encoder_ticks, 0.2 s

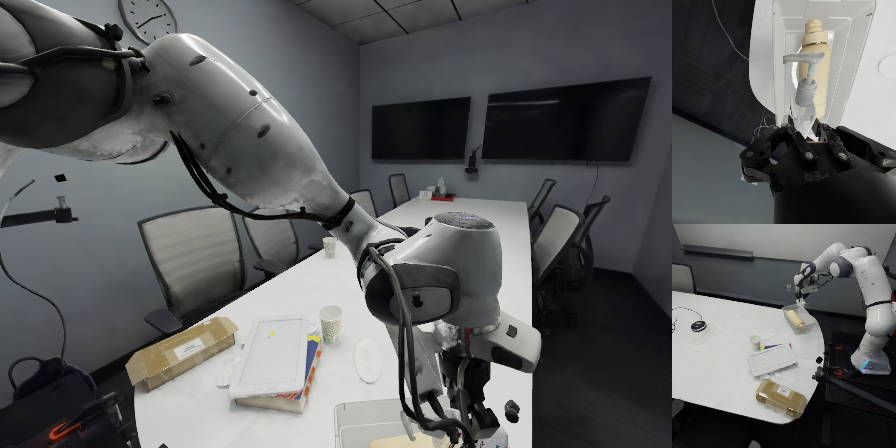R joints -35 41 -14 -95 13 142 -2, 480 -525 229, 7 -9 -99, 81 58 0, 36. Camera 99 -537 662, 81 52 -28, 54 -84 -2
1653,2516,1883,965,2195,3668,2027,36

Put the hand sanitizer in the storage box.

1651,2539,1880,984,2200,3694,2033,0
